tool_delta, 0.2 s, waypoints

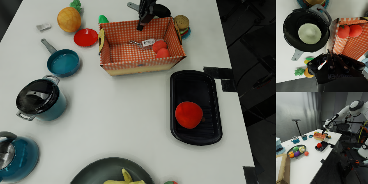R 11 451 494, -31 92 -25, 14 -22 -97, 6. Camera 536, 1 89 45, 100 -1 0

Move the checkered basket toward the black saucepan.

R514507486499500499494
